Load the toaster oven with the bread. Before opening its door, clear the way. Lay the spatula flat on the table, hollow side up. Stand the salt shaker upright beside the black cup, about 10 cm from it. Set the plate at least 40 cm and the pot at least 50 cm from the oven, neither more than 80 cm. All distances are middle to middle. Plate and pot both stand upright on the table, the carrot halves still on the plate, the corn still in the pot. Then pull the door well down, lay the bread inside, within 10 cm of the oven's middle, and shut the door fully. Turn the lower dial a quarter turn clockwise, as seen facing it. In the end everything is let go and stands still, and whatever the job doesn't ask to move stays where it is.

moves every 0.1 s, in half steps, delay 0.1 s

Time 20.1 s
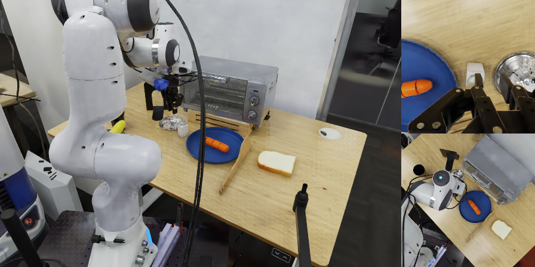C534 R472651519503600501436501577028e454529415

R533514515497506503500
R527514514497504503500
R519512513
R518512511
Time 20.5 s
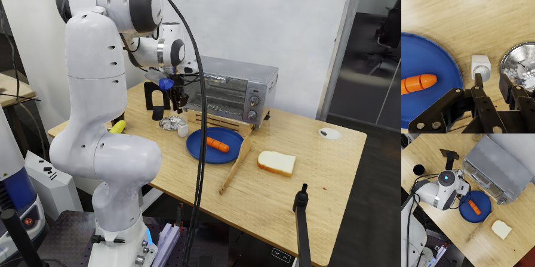C534 R477651521503600501439501579028e455530417

R520512512499502504500
R522512510
R522512510499502504500
R518512509
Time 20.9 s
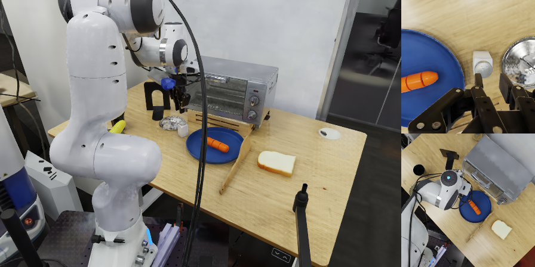C534 R479651521503600501440501580028e456530418

R512512509
R506512508
R504512507
R504512507
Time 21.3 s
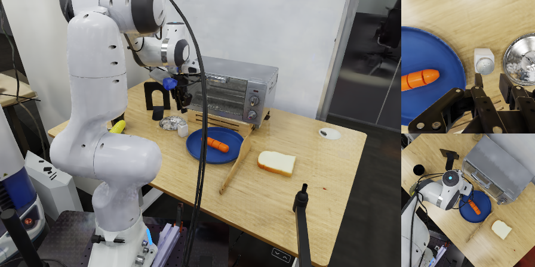C534 R480651522503600501441501581028e456530418

R504512507
R505510505
R503508505
R501504502
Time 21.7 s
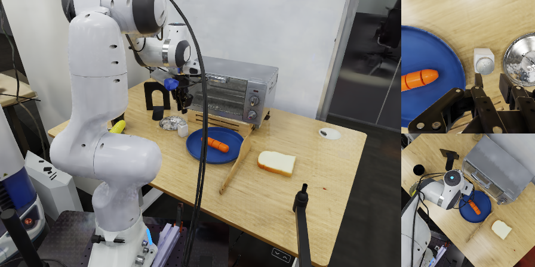C534 R481653522502600501440500580028e456531419

hold
hold
R496496499
R497498497
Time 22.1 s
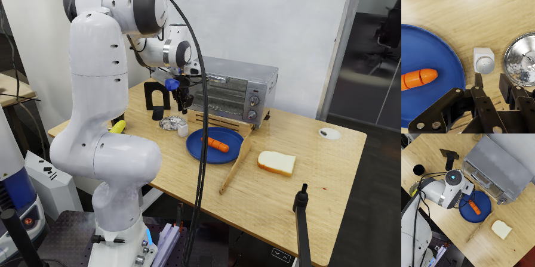C534 R481653523501600500440501580028e457531420

hold
hold
hold
hold
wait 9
